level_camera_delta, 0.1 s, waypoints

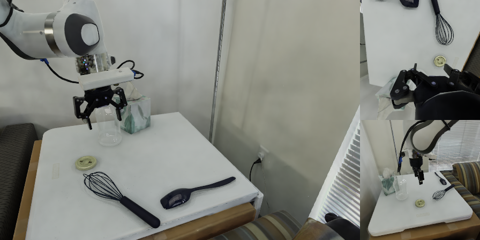R -211 337 620, 11 99 -2, -82 8 -56, 88. Camera 477, 3 44 90, 100 -6 0

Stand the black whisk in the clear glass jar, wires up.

R500510440485481492500
